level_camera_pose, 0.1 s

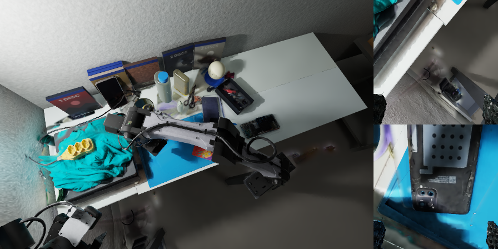R -141 704 178, -2 100 8, 78 6 -62, 90. L -264 578 -102, 18 94 29, 86 0 -51, 85. Camera 768, 1 94 33, 100 -1 0
R465676294498600508578506438090 L434644224518594529586500449085

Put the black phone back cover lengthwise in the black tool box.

R466680294504600503577499436091 L434645225517594529586500449085
